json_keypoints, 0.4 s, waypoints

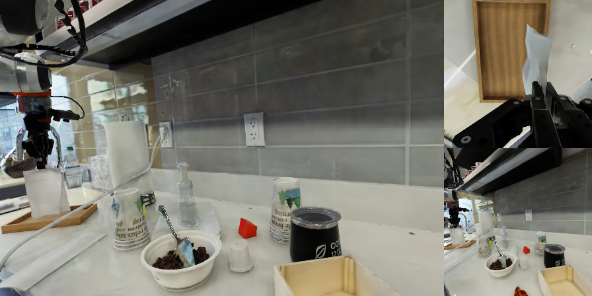R 655 -252 193, 1 2 -100, -80 59 1, 9. Camera -317 -127 281, 71 -70 -9, -70 -71 -7
{"arm": {"points": [654.3, -254.5, 313.1, 666.5, -260.3, 193.0, 643.5, -243.3, 193.2]}}

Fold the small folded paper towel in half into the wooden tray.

{"arm": {"points": [696.5, -279.4, 262.9, 705.1, -283.5, 142.9, 689.2, -271.4, 143.0]}}
